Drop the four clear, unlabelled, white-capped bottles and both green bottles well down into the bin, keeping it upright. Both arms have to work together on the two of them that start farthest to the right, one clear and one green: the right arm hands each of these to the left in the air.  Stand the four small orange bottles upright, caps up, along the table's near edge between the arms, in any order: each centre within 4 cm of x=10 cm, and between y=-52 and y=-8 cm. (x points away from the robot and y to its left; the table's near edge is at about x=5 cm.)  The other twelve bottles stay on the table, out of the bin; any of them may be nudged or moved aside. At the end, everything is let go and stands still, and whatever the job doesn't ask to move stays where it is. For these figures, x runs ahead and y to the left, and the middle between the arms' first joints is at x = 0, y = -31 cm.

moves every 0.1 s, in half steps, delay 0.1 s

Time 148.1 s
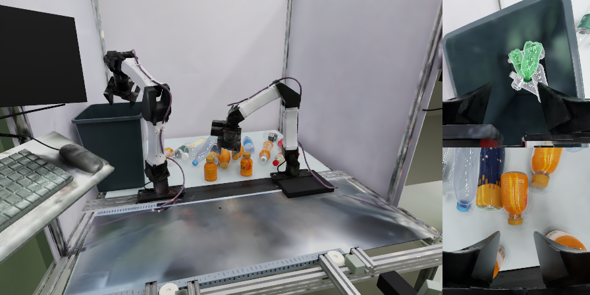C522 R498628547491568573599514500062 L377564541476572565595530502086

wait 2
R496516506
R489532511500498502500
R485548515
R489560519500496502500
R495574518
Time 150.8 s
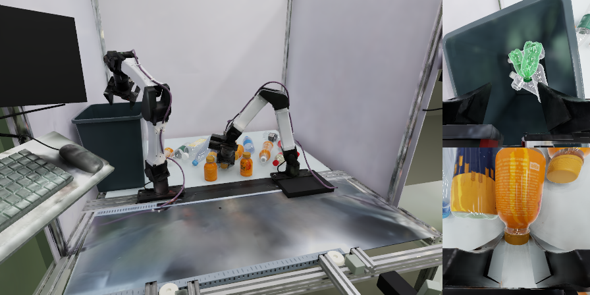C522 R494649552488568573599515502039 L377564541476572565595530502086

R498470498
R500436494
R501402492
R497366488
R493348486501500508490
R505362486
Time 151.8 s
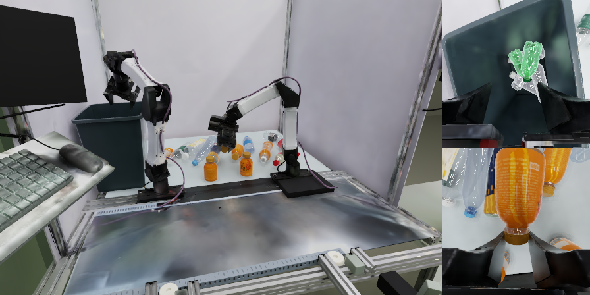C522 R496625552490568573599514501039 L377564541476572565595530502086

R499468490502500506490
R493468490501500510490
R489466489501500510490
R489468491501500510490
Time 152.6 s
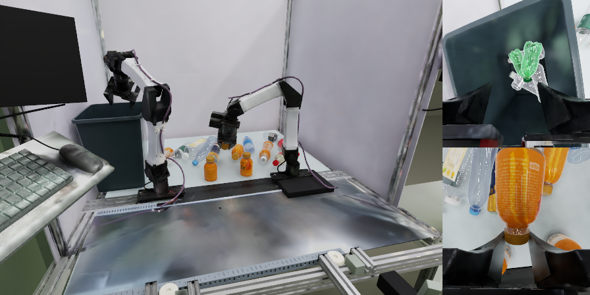C522 R496621550488568572599516501039 L377564541476572565595530502086

R502504502
R502504502
R502504502
R502504502
R502504502
R502504502
R502504502
R502504502
R508502499503490488490
R514500493505478476490
R519496489508468464490
R523494487509460458490
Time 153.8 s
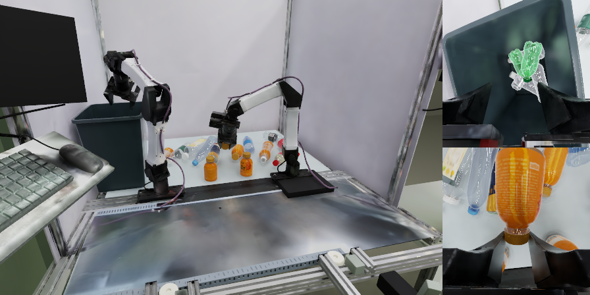C522 R496621550488567573599512505039 L377564541476572565595530502086

R527490488509458454490
R527486490511456455490
R529482490511456455490 L505474508505496508500
R527478490511456455490 L511446515511492519500
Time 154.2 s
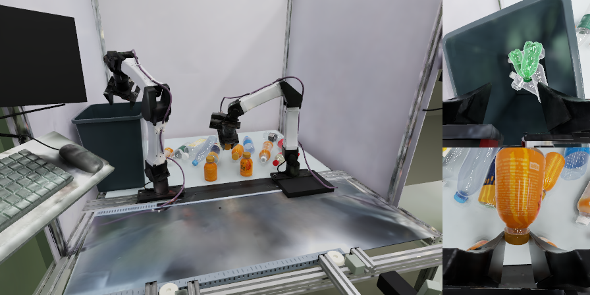C522 R499620548488567573597492524039 L377564541476572565595530502086

R527478492511456455490 L522426527519488523500
R526476494511456455490 L530408532526486526500
R524474496511456455490 L538414534529486522500
R522472495511456455490 L544422539531488516500
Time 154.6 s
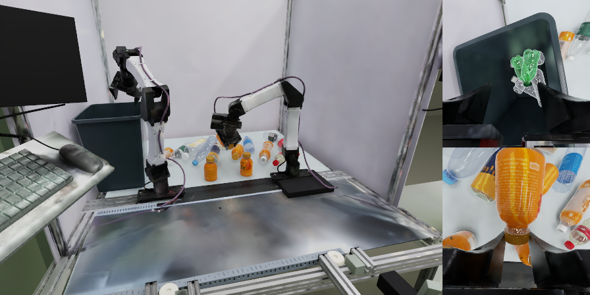C522 R502619547487566574586471541039 L382557546471567568593537503086

R520470497511456457490 L547444543528492508500
R518470497511456457490 L549460547524494502500
R516466497513456457490 L551476549520496497500
R514466497513456457490 L555488550516500495500
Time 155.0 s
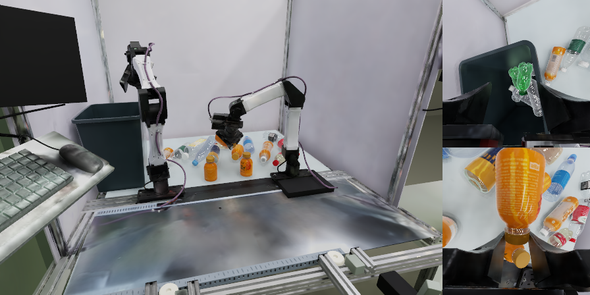C522 R506617546487566574569452555039 L393552554471560575592540504086

R514464497513456457490 L557504550510502493500
R512464499513456459490 L557512548509502491500
R510462499511456459490 L559518548507504490500
R508462499511456459490 L559524550505504490500
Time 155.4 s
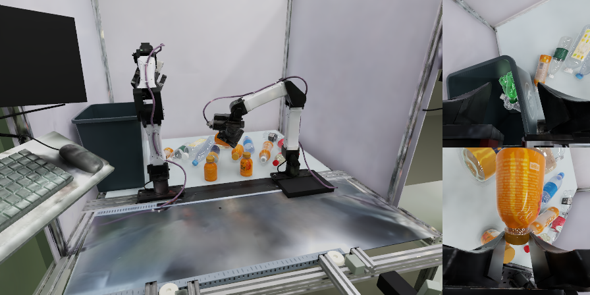C522 R508614546485565575545437563039 L404553561478559578593536499086

R508462499513458459490 L561526548503506490500
R506462498513458459490 L563528548501506490500
R502460498513458459490 L565532548501506492500
R502460498513458459490 L567534546501506492500
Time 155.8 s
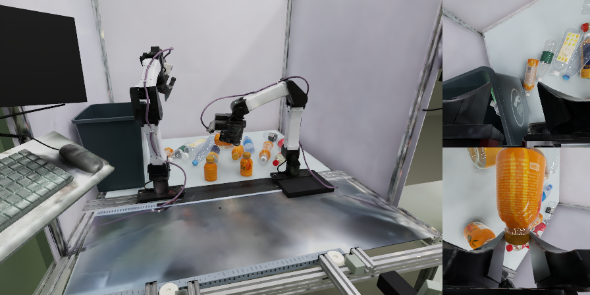C522 R510612546484564575518427566039 L415558566487561578595531491086

R500460498513456459490 L567536544501506492500
R500462496513456459490 L567532542501506492500
R498462496513456459490 L570534540502506492500
R498464496513458459490 L572534541501506492500
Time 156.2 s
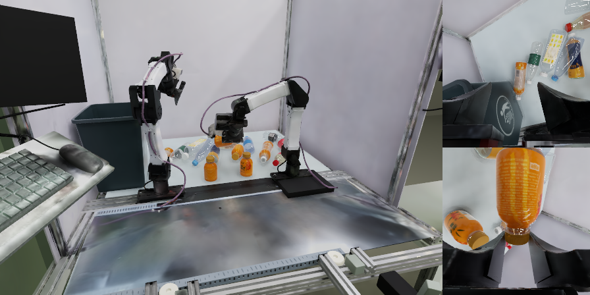C522 R510608545482563575489423562039 L427564571495564577595527483086

R496464496513458459490 L572536539502504492500
R496464496513458459490 L572534539502504492500
R494464494513458459490 L572538539502502492495
R492464494512458461490 L574536537504502492495
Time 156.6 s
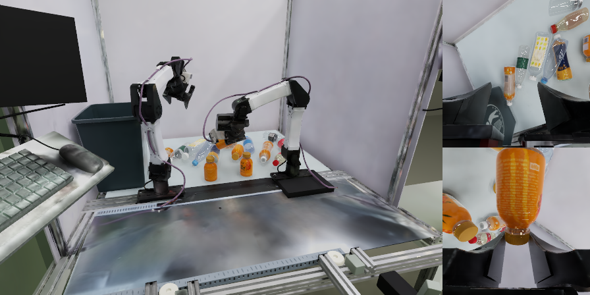C522 R510605545481562576462424553039 L439571575503565576594524476085

R491466491513458459490 L574536539504500492500
R491466491513458459490 L574536537504500492500
R489468489513458459490 L574536539507500490500
R489468489515458459490 L574538539507500490500
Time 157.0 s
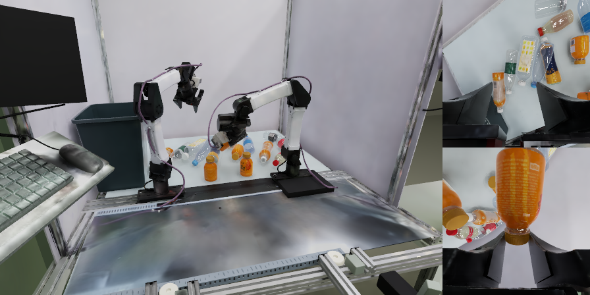C522 R510602544479562576439431539039 L452577578508566574594520471081

R487468487515458459490 L574540537507498490500
R487470487515458459490 L576538537509498491500
R485472485515458459490 L576540537509498491500
R485474483514458461490 L576542535509496489500
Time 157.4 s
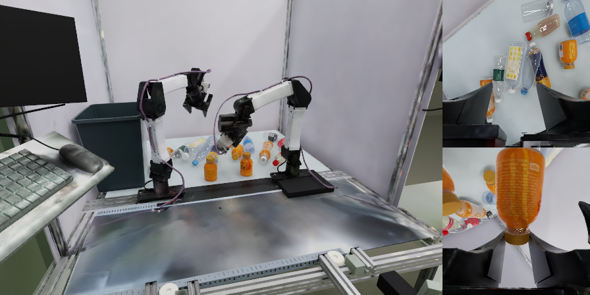C522 R508600542476561576420443521039 L463585581513566574593517468081

R483476481515458459490 L576540537509496489500
R483478481515456459490 L576542535509494489500
R483482479515458459490 L576542535511494487500
R483484477517456459490 L574544533511494487500
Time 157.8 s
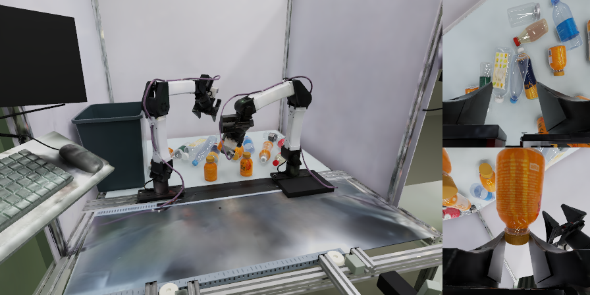C522 R506598540473561575409459501039 L475592584517565574593513467081

R484488475517456459490 L572546531511494487500
R484492473519456457490 L574544531511492485500
R484500471519458457490 L574546531511492485500
R484510469519458457490 L574548529511492485500
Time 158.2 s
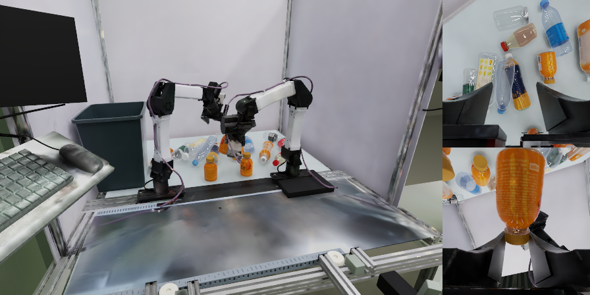C522 R503597536469560574405476480039 L487601587521563575594509466081

R486534471519460459490 L572550527513492483500
R488560473518464461490 L573552525513490483500
R488578475518468465490 L571552524513490481500
R487588479512476475490 L571550524513490481500
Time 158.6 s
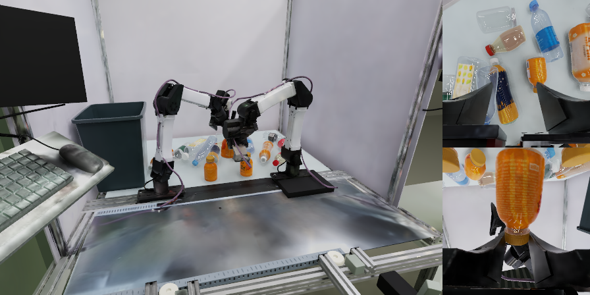C522 R501601532466559573408495461039 L498610589524560576594504467081

R487596485507484484490 L567552522513490479500
R489598489503490490490 L561548520513490479500
R491576491500494494490 L547532517511490483500
R491560491500494496490 L539526516511490485500
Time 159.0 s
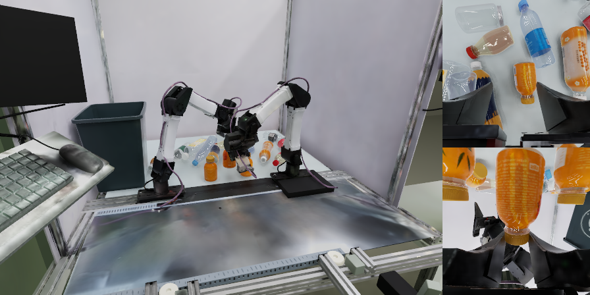C522 R501613531466559574411505455039 L507620590527557578595499468081

R493550492 L533518514511490485500
R496550494 L529520512511490487500
R500548496500496494490 L526524508509492489500
R500540496 L520522507507492490500
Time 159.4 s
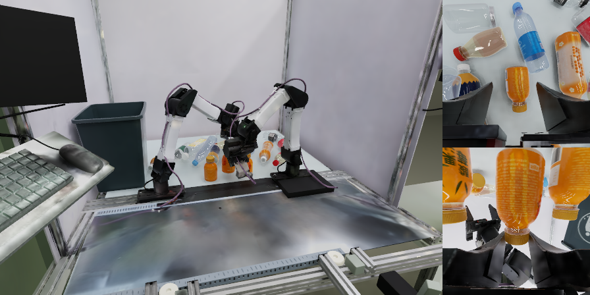C522 R500619531465559573411504454039 L512624591529553580595494470081

R502536496 L511514509506494492500
R502534496 L505506508506494496500
R504538498500498494490 L502502506506494498500
R504538498501498492490 L500502506504494498500
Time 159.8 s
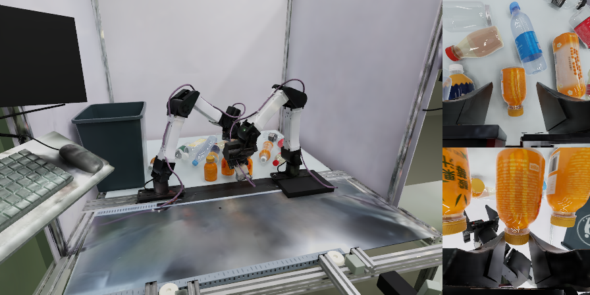C522 R500622530464559573411503454039 L514626591530551581595491470081

R504538498501498492490 L500504504504494498500
R504532498500498494490 L500506504
R506526498500498494490 L500506502
R506522498500498494490 L500506502
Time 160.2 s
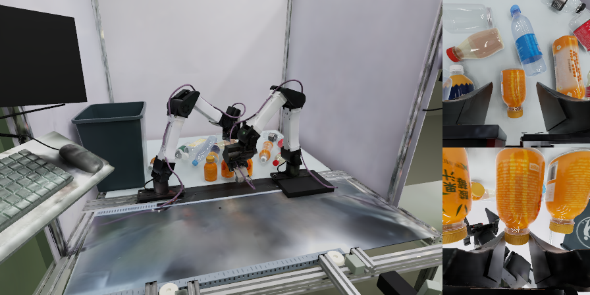C522 R499625530464559573411503454039 L514626592529549582595491472081

R506518498502498492490
R506518498502498492490
R508518499502498492490
R508516501501498492490
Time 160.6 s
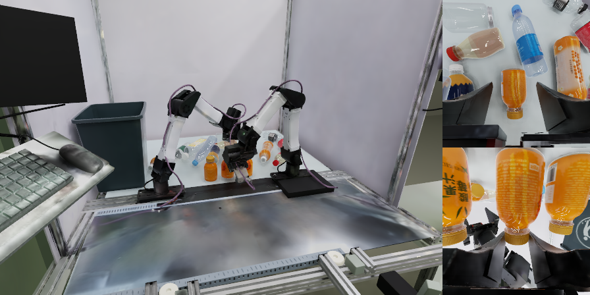C522 R499625530464558573411503454039 L514626592528549583596491473081

R506510500
R502504500
R500504500498500498527
R500504500498500498527
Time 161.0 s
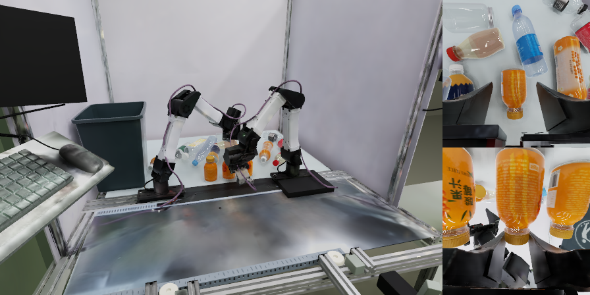C522 R500626530465559573412505453039 L514626592528549583596491473081

R500504500498500498526
hold
hold
hold
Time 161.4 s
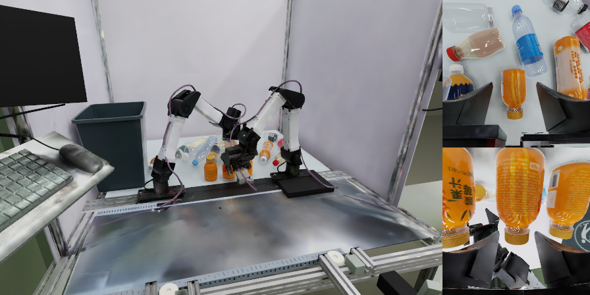C522 R500627530465559573412506453065 L514626592528549583596491473081

hold
hold
hold
hold
hold
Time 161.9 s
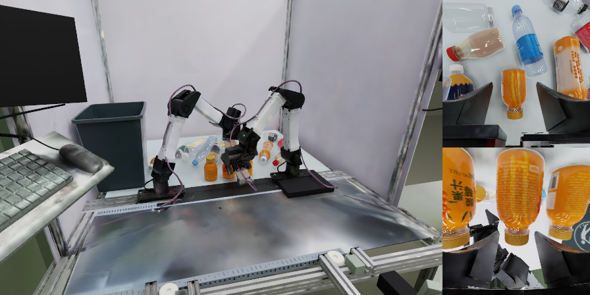C522 R500627530465559573412506453065 L514626592528549583596491473081

R505480490
R507462478
R510434469
R509410458
R510408467498502506500
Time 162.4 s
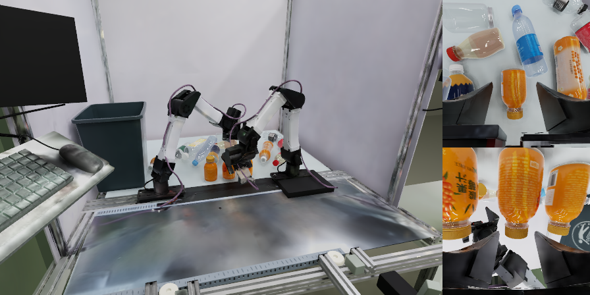C522 R501624527466559573413508452065 L514626592528549583596491473081

R517406477498504506500
R523412485
R523416487
R521424489
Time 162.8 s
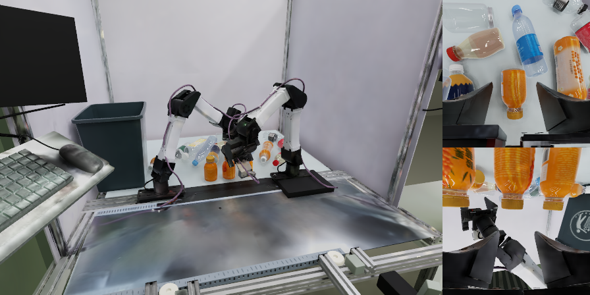C522 R501613523465559572412507452065 L514626592528549583596491473081

R518440495
R516448497
R514452497
R512450495
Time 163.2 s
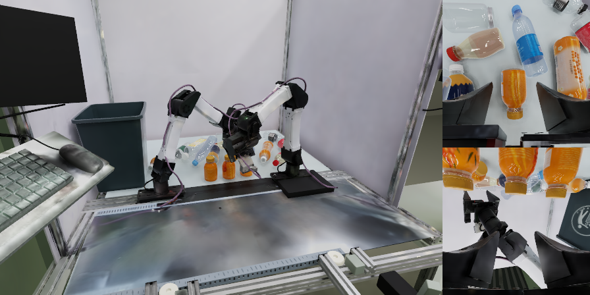C522 R503607522466559573412508453065 L514626592528549583596491473081

R510450493498500506500
R510452495498500506500
R510454495498500506500
R510454497496500508500
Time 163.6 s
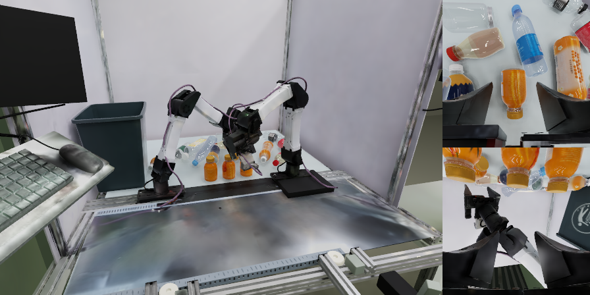C522 R503604522467559574412509453065 L514626592528549583596491473081

R510458497496500508500
R508462497496500508500
R506468496496500508500
R504472496496502508500
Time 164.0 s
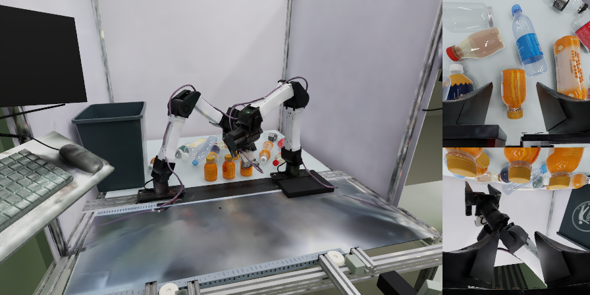C522 R504602522467559574412509453065 L514626592528549583596491473081

R504474496496502508500
R504474494496500508500
R504478496496500508500
R504486498
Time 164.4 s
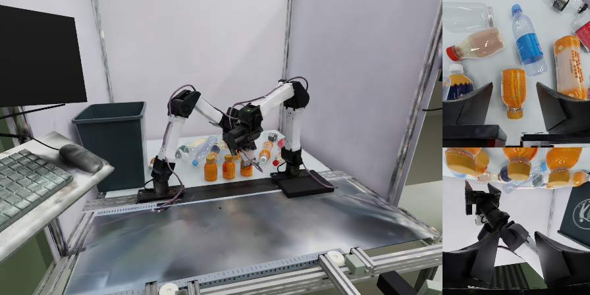C522 R504600521466559573412507453065 L514626592528549583596491473081

R502492500
hold
hold
hold
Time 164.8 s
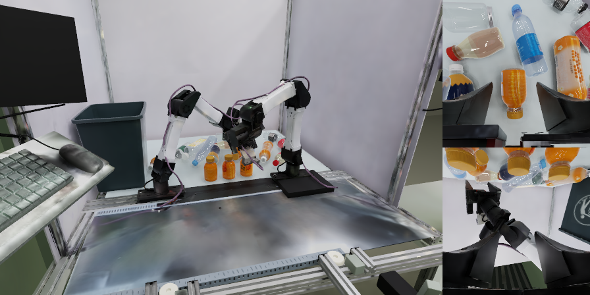C522 R505598521465559572412505453065 L514626592528549583596491473081

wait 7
L502526498
L504554498500496500500
L506578498
L508602499
L506596498
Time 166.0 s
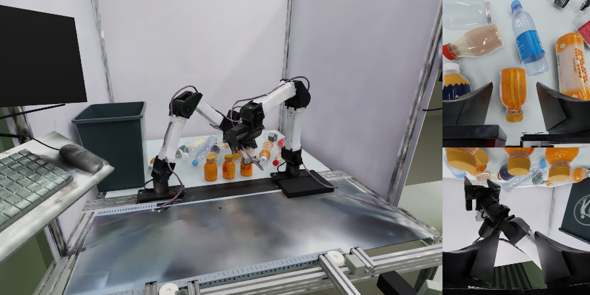C522 R505598521465559572412505453065 L515632592528550582596492473081

L508576502
L508550504506496494500
L510536507506496492500
L506524504506496494500
